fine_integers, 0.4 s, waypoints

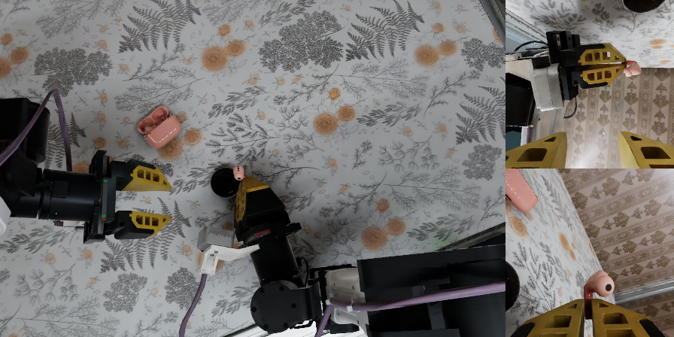R 238 -46 86, 100 -4 -6, 4 -36 93, 5. L 244 69 163, -33 -82 -48, 94 -32 -9, 34. Camera 133 -6 762, 18 -8 -98, -36 -93 1
23811,-4585,8552,15427,10118,14084,480,24433,6858,16325,18515,14010,-11872,3369

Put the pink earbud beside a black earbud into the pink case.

21889,-2952,11225,12549,12192,12959,0,23787,4907,14459,18270,14385,-12858,3370
